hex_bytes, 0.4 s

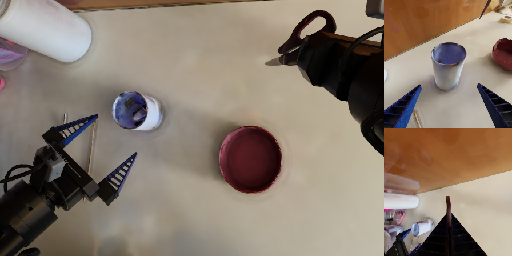R 3 625 161, -43 69 58, 83 56 -5, 6. L -338 781 49, 61 42 67, 74 0 -67, 100. Camera 861, -24 97 8, 97 24 0

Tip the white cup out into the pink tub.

800800800800800800FFF80580FA5480080080007E
